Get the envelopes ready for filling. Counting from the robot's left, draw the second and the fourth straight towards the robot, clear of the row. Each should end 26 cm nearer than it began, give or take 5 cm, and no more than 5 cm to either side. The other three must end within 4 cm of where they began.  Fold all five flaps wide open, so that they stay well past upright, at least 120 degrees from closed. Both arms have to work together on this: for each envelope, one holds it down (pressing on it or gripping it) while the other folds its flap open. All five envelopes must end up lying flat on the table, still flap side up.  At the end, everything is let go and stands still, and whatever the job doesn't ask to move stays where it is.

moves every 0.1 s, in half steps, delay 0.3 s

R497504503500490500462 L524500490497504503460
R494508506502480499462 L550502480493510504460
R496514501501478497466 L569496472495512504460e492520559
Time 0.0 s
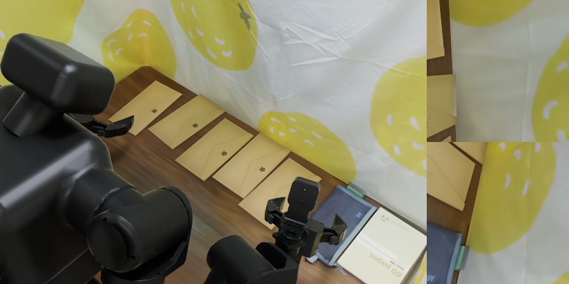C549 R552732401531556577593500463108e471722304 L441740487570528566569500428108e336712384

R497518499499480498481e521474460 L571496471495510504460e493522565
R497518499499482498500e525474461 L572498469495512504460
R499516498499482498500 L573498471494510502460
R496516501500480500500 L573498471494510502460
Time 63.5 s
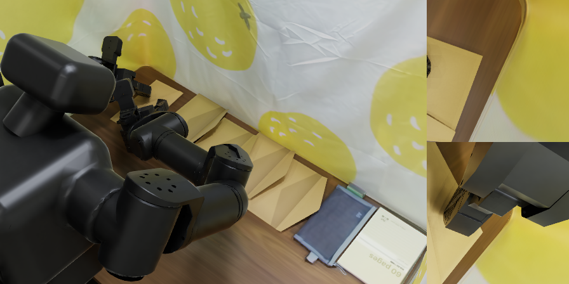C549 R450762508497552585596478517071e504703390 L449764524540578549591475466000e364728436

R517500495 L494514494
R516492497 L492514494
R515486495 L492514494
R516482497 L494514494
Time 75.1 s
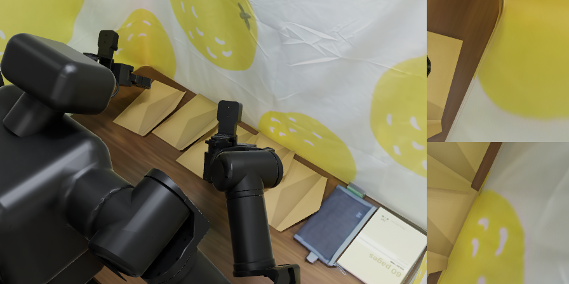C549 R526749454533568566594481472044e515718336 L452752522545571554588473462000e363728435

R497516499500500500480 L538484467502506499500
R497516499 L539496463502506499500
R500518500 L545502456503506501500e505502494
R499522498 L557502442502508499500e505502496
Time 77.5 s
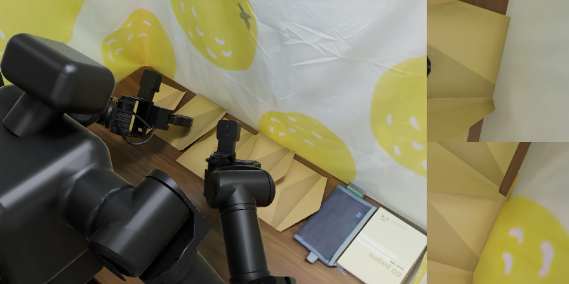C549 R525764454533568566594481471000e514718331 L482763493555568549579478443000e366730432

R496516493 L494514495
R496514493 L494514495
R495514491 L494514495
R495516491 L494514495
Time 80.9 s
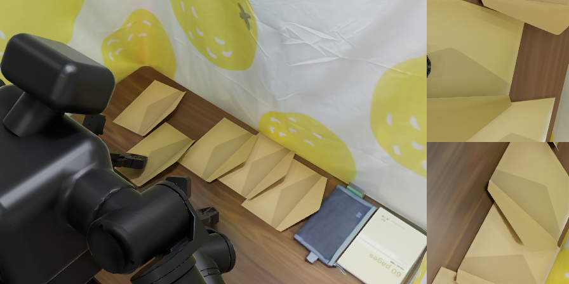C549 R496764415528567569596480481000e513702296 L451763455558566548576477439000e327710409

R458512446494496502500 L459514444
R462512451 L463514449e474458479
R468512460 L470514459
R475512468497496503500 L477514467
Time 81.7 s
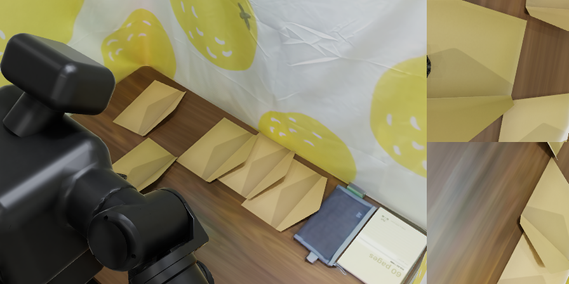C549 R484764401524567570597481485000e514695289 L440763441558567546575477439000e318697403

R503482501 L501486497
R503474501 L500474500
R503464501 L501462502
R502458499 L500456500
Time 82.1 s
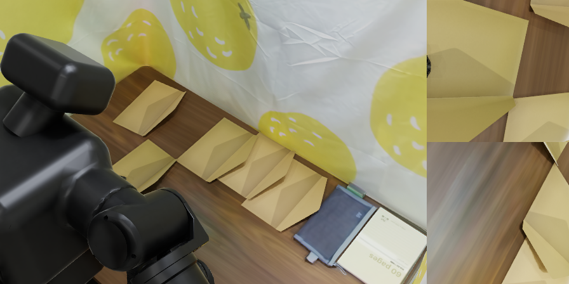C549 R483763401523568569597482486000e514694289 L440763440557569545575478438000e317697404

R499446498499500498540 L499442498502502499540e488480527
R496436495499500498540e522488510 L498434494502502499540e485476532
R494430495502500499540e525486513 L498430492501502497540
R494430495502500499540 L497430490499500498540
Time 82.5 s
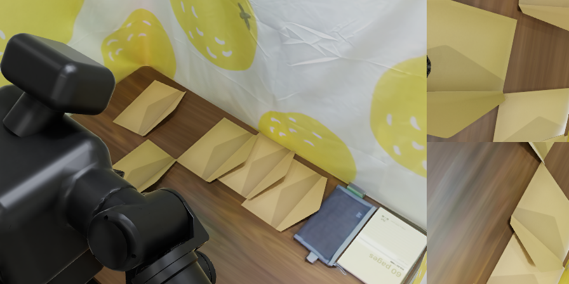C549 R483753400524569569597481485016e518692291 L440753440557569545575478438015e315693406

R496458499502500499540 L498458494500500500540
R502482508503496497540 L502482499499500498540e498496513
R501498502500500500540 L500498500500500500540e498498513
R500498500500500500533 L501498502502500499534
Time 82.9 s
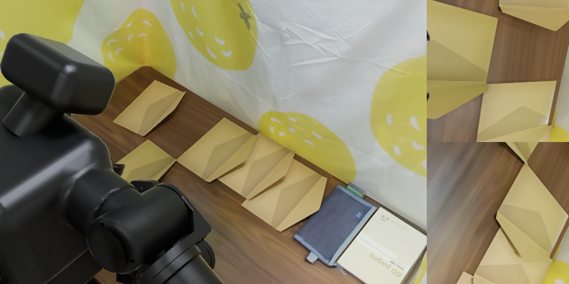C549 R482743399524568569597481485068e523690295 L439743438557569545575478438067e314690410

R501498502502500499521 L503498501502500499523
R501498502500500500510 L502498499499500498512
hold
R503498503
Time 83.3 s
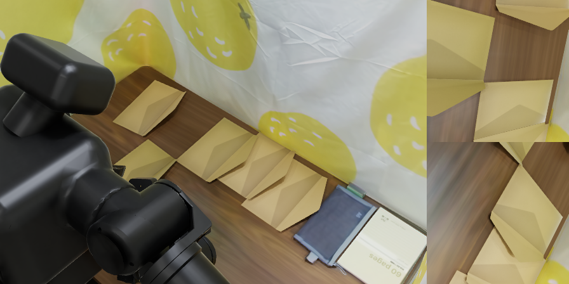C549 R483742400524568569597481485105e525689296 L439743438557568545575478438105e313690411

hold
hold
hold
R517500522501504502460 L504504505500500500460
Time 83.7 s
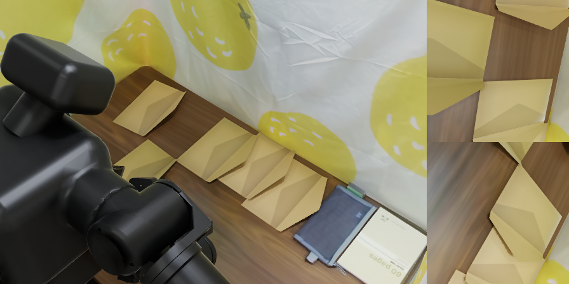C549 R483742400524568569597481485108e526689297 L439742438558568545575477438109e313690411

R537500545502508506460 L507510510500500500460
R553496563505510503460 L507514515500500500460
R555496567506508500460 L507516515500500500460e507514521
R554498565504508501460 L506516513503500501460e507516523
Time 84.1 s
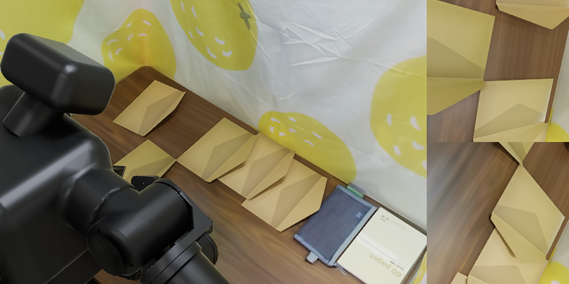C549 R485743403523570568597484483089e526691299 L440743439558568545575477438092e314691412

R539498544503506501460 L505510509503500501460
R540498546504506501460 L504512507500500500460
R542504552503506503464 L504516507500500500462
R551504561503508501476 L506518511500500500474
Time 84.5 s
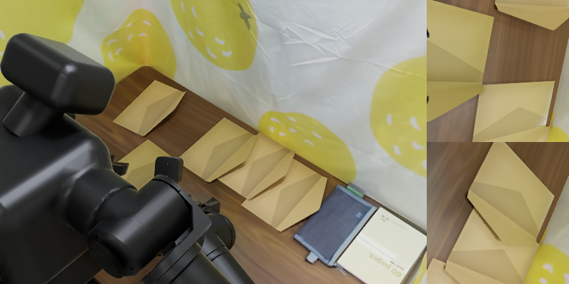C549 R494743414526569568596486478036e527695304 L441746441558568545575478438039e315694414

R537500545503506501490 L504512507500500500488e505508515
R537502545503506501500e507510529 L504512507e505508517
R542508552501506504500e506514534 L506516506
R548508560503506503500 L507518508
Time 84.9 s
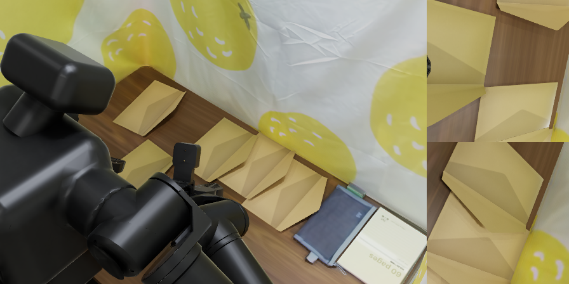C549 R502745423527568568596488474000e528699310 L442749443558568545575478438000e316696415

R535504544 L504512505
R534508542503506501500 L504514505
R539514551501508504500 L504516505
R547516556501508504500 L504518507
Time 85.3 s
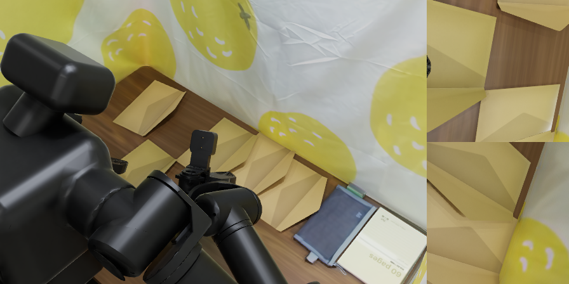C549 R509746433528568568595490470000e528702316 L443752444558568545575478437000e317697416

R534508542 L504512505e504506511
R534514540503506501500 L504512505e504506513
R538524547501506504500 L504518505
R542532552502508506500 L504522505
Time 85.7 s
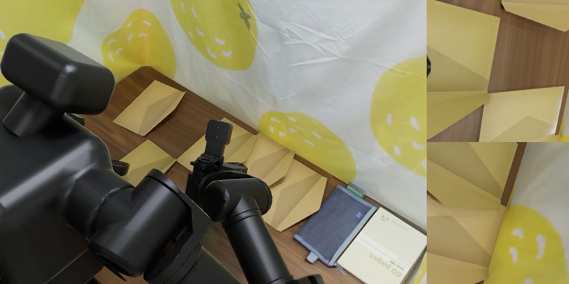C549 R517749442530568567594493466000e527705322 L443755445558568545575478438000e318699417

R530520537501506504500 L504514505
R524524530501506504500 L503510503
R522528531501506504500 L505510503
R522532529501506504500 L503512503
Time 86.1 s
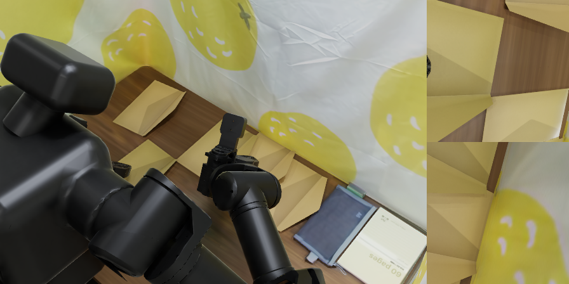C549 R524754450531568566592496461000e526708328 L444759446557569545575478437000e319700418

R512518517 L503508501
R510518512501504502500 L503506501
R508518512501506504500 L503504501
R506520511501504504500 L503504501
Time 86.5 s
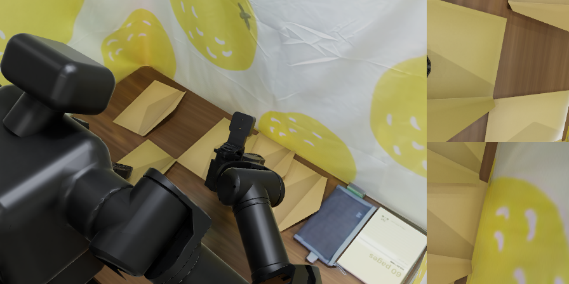C549 R528759455532568566591498458000e524711332 L444761446557569545575478437000e320701417

R501516504 L500508500
R499516496 L499510498e500500506
R496518495 L497512497e500498506
R496518495 L497514497
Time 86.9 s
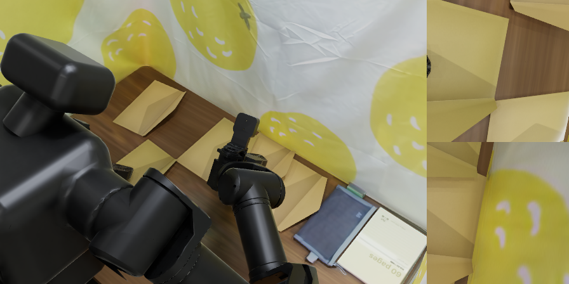C549 R529762457533568566590500456000e523712333 L444762447558568545575478437000e320701417

R496516495 L497514499
R496518493 L495516497
R495518491 L492514496
R495516491 L492514494
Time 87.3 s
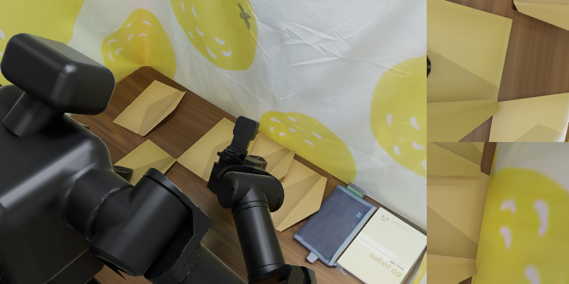C549 R529763457533567566590500456000e523712332 L444763447558567545575477437000e320701418

R495516491 L492514494
R495516491 L492514494
R495516491 L492514494
R493516492 L492514494
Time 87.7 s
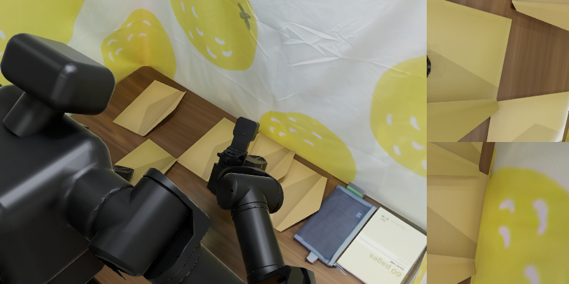C549 R529764457533567567589500455000e523712332 L445763447559567546575477437000e320701417

R495516491 L492514494
R495516491 L492514494
R493516492 L494514494
R495516491 L494514494
R495516491 L492514494
R495516491 L492514494
R495516491 L492514494
R492516488 L489514493
R490516482 L486514490
R486516475 L483514485
R483516472 L479514481
R480516471 L478514478
R480516471496496501500 L478514476
R483516474 L480514477
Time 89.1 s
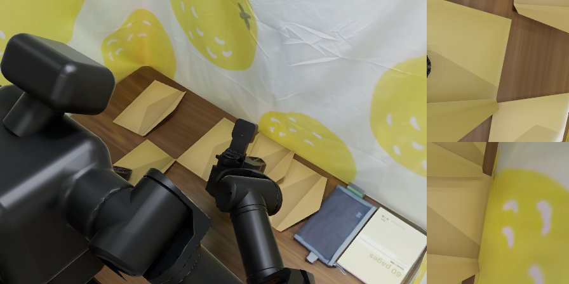C549 R528764455533567567590501455000e523712330 L443763446559567546575477438000e319700417

R486516475 L485514480
R485516478 L486514483
R485516478 L486514483
R486516477 L486514483
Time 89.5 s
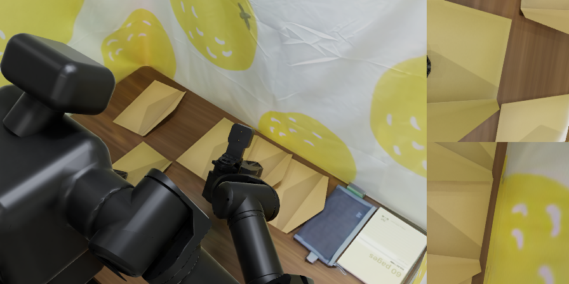C549 R526764452532566568590501457000e523711327 L440763444559567546575477438000e317697416

R486516477 L486514483
R488516481 L487514485
R491516486 L489514487
R492516488 L493514490
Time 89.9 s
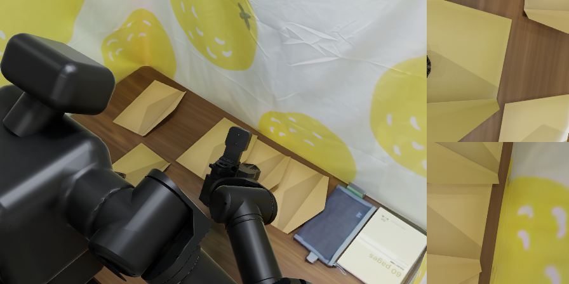C549 R524763450532566568590501457000e522711325 L439763442559567546575477438000e317696416

R494516489 L493514490
R494516489 L493514490
R494516489 L493514490
R494516489 L493514490
R494516489 L493514492
R494516489 L493514492
R494516489 L493514492
R494516489 L493514490
R494516489 L493514490
R494516489 L493514492
R494516489 L493514492
R490516482 L497508497
R486516477 L500502500
R480516469 L500498500
R475516462494496502500 L498494501
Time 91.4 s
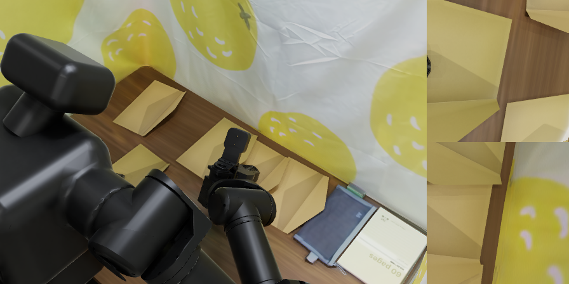C549 R524763449532566568590501457000e522711324 L439763442559567546575477438000e316696416

R472518458494496502500 L498484501
R472516458 L500476500
R470518457 L500466500
R470518457 L500458500
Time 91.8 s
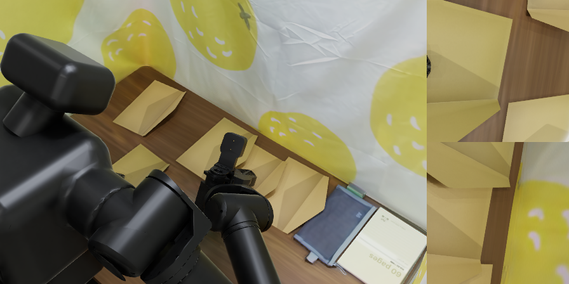C549 R521763444531567568591501457000e522710320 L439762442558568545575478438000e316695418

R470516457 L497446497499500498540
R470516457 L496438493499500498540
R470518459 L495434491500500500540
R470518459 L495432491500500500540
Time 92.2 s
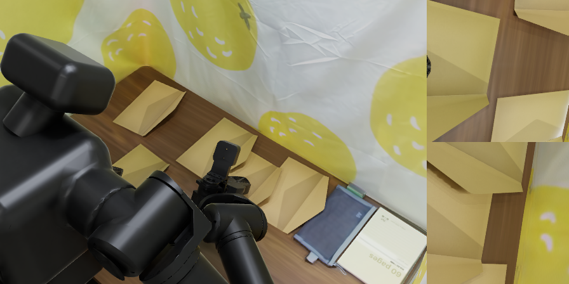C549 R517763439531566568590501457000e522708315 L439754442558568545575478437006e315692420

R468518458 L498458494500500500540e498482532
R467518456 L499486496500500500540e502494527
R467518456494496502500 L499500498500500500540
R469518455494496502500 L500502500500500500534
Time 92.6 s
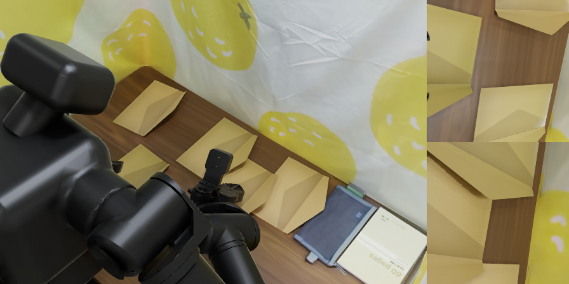C549 R513763433532566568590500457000e521706311 L438743441558568545575478438061e313688424

R470518457 L501500502500500500523
R468518458 L500498500500500500512
R467518456494496502500 Le504498518
R467518456494496502500 Le505500522
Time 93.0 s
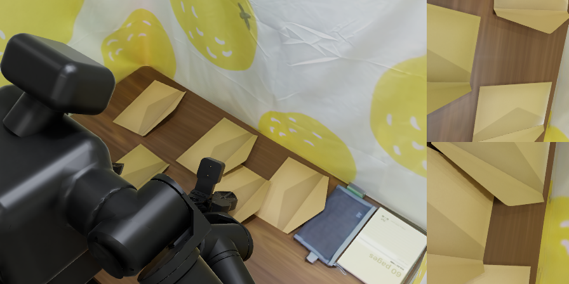C549 R508763427531566568591500458000e521704307 L438743440558568545575478438105e314687427

R467518456494496502500
R467518456494496502500
R467518456494496502500
R467518456494498502500
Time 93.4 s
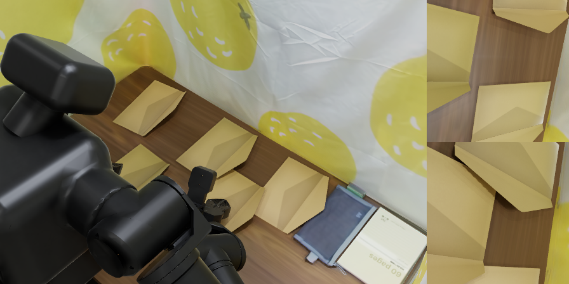C549 R504763421530566569591500460000e521701303 L438742440558568545575478438109e314687429

R467518456494498502500
R467518456494496502500 Le505500522
R467518456492496502500 Le505500523
R467518456493498504500
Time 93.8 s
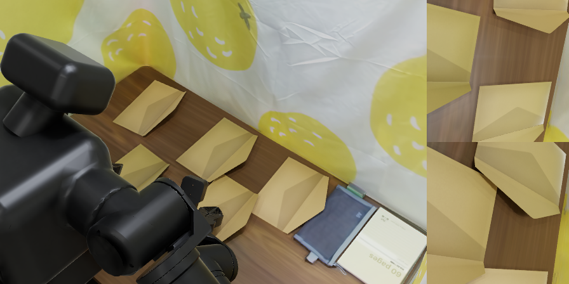C549 R499763415530565570592500461000e520699299 L438742440558568545575478438109e314687430

R470518457495498504500
R473518462494496502500
R476518465492496502500
R483518474492498502500
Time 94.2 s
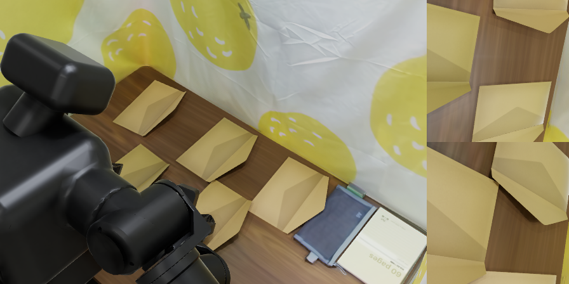C549 R495763410529566570592501461000e520697297 L438742440558568545575478438109e315687432

R484518476494498502500 Le506500519
R484518476494498500500 Le507500521
R483518474494498500500
R486518475494498502500
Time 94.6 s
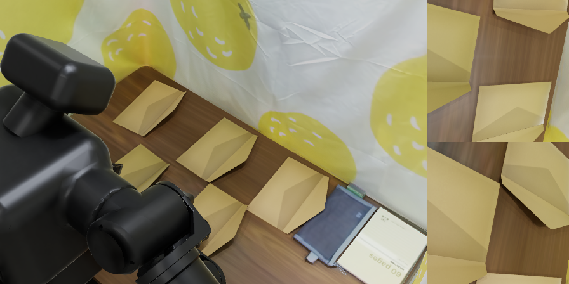C549 R492763408528566570593501462000e519695295 L438742440558568545575478438109e315687432

R484518476494498502500
R483518474492498502500
R486518477492498502500
R490518482494498502500 Le504500513
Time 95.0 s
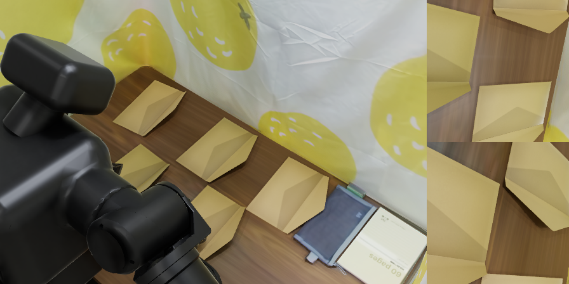C549 R491763406528565570593500463000e519695294 L438742440558568545575478438109e315687434

R493518483494498502500 Le504500511
R493518483494498502500
R493518485494498502500
R493518485494500500500
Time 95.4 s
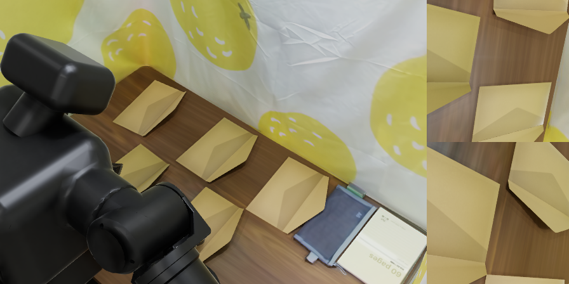C549 R490763405528566570593501463000e519694294 L438742440558568545575478438109e316687435

R493518485494500500500
R493518485494498500500
R493518485494498502500
R493518485494498502500
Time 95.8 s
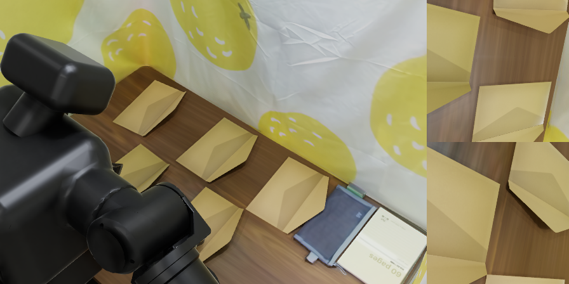C549 R490763405528566570593501462000e519694294 L438742440558568545575478438109e316687435

R493518485494498502500
R493518485494498500500
R493518485494498500500
R490518480494498502500
R486518475492496502500
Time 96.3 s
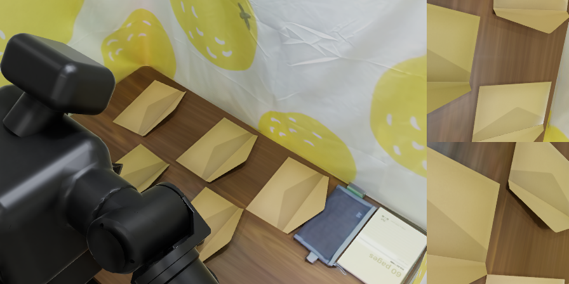C549 R490763405528566570593501463000e519694294 L438742440558568545575478438109e316687436

R483518472492496502500
R480518471494496500500
R488510481494496500500
R496504493494498502500
R501500497
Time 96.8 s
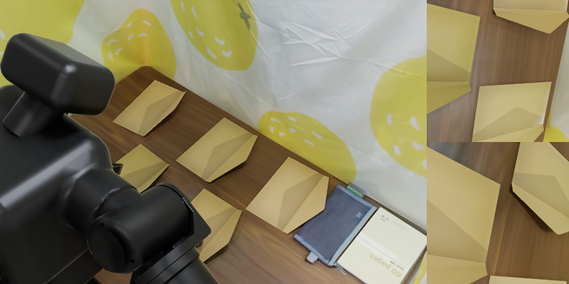C549 R488763403527566570593500464000e519693293 L438742440558568545575478438109e316687436

R501496497
R501486497
R502476499
R503462503
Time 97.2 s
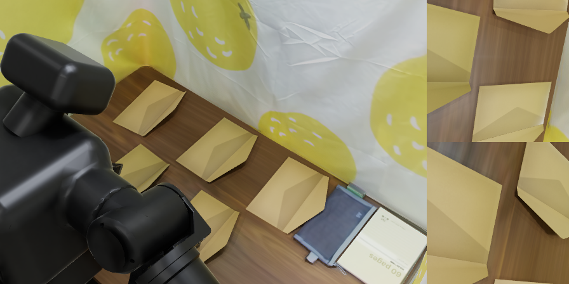C549 R487763402525568569594501465000e520692293 L438742440558568545575478438109e316687436

R504454505
R501440502502500499540
R499432498502500499540
R497430497502500499540
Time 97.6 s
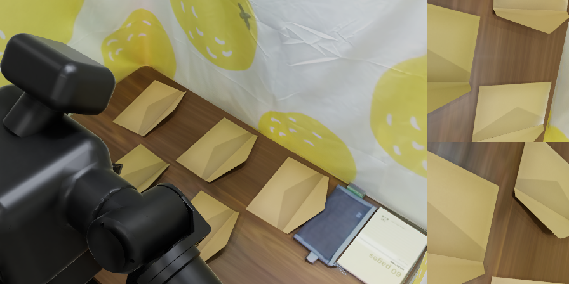C549 R487758401525569568594500465000e522690293 L438742440558568545575478438109e316687436

R495430497502500499540
R498454501502498499540
R502480506502498499540
R503494503501500497540
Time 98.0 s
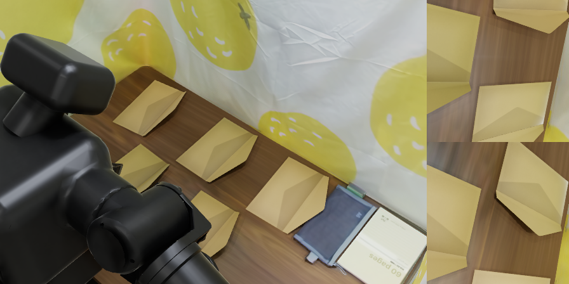C549 R486745399525569568594500465047e525686294 L438742440558568545575478438109e316687436

R501494504502500499533
R501496504500500500521
R501496504500500500510
R503494503
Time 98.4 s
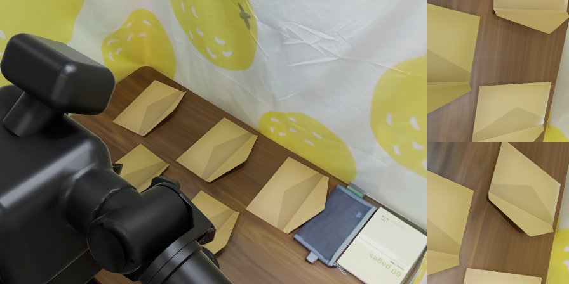C549 R486744400525569568594500465101e526685294 L438742440558568545575478438109e316687436

hold
hold
hold
hold
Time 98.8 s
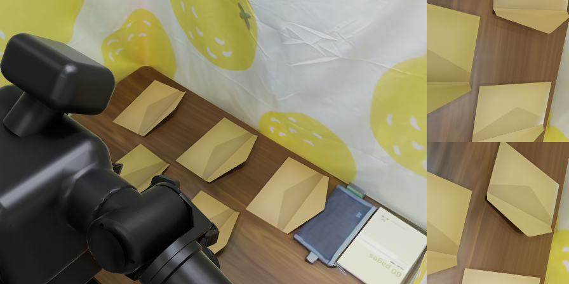C549 R486743400525568569594500466108e526685294 L438742440558568545575478438109e316687436

hold
hold
hold
hold
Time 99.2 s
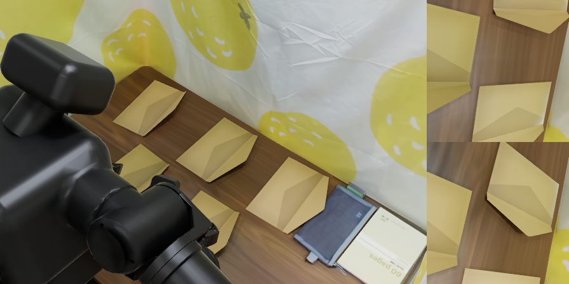C549 R486743400525568568594500465108e526685294 L438742440558568545575478438109e316687436

hold
hold
hold
hold
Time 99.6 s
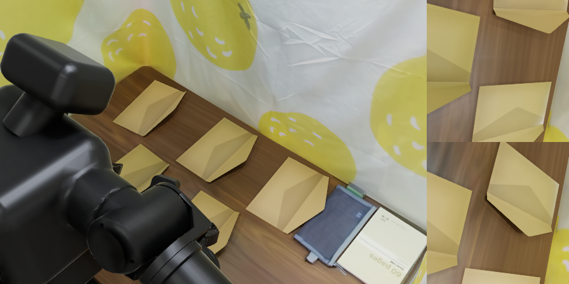C549 R486743400525568568594500465108e526685294 L438742440558568545575478438109e316687436

hold
hold
hold
hold
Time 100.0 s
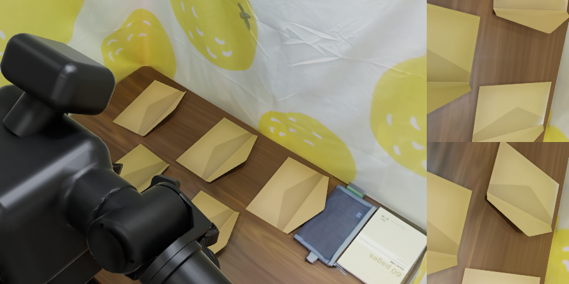C549 R486743400525568568594500465108e526685294 L438742440558568545575478438109e316687436

done
